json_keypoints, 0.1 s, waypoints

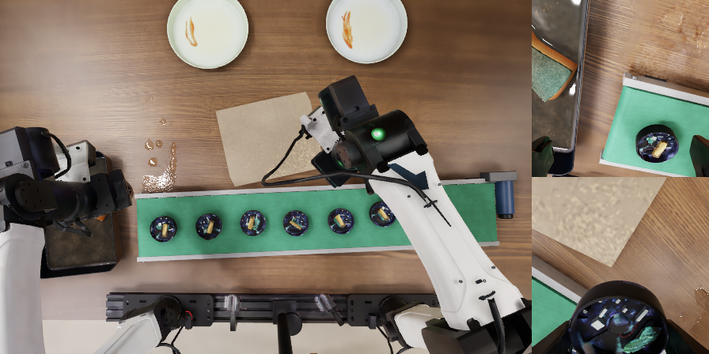R 332 -107 108, -2 -1 -100, 68 -73 0, 56. L 255 333 138, -1 0 -100, 31 -95 0, 82. Camera 288 32 749, 1 0 -100, 0 -100 0
{"right": {"points": [334.3, -105.7, 228.1, 306.2, -79.0, 108.3, 358.1, -134.7, 107.9]}, "left": {"points": [256.9, 333.6, 257.8, 271.4, 284.6, 137.9, 239.5, 381.6, 137.8]}}

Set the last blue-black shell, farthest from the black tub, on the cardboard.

{"right": {"points": [368.1, -44.2, 201.3, 348.6, -18.4, 81.3, 389.1, -69.5, 81.4]}, "left": {"points": [255.9, 333.6, 257.8, 271.3, 284.1, 137.9, 240.0, 382.1, 137.6]}}
